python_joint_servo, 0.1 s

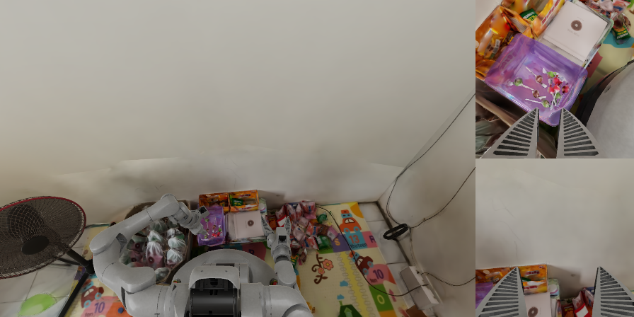R joints -107 2 5 -166 2 -40 3, 409 -247 551, 93 -1 -36, -1 -100 1, 119. L joints 0 57 61 -120 -92 79 25, 430 129 371, 18 -20 -96, -79 -62 -2, 33. Camera -125 -64 1653, 64 0 -77, 0 -100 0
right.servo_j([-1.865, 0.028, 0.081, -2.895, 0.033, -0.693, 0.053])
right.gripper.move(0.119)
left.servo_j([-0.007, 0.995, 1.069, -2.094, -1.611, 1.371, 0.433])
left.gripper.move(0.033)

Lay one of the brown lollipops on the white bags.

left.servo_j([-0.341, 0.884, 1.385, -1.916, -1.457, 1.382, 0.157])
left.gripper.move(0.035)
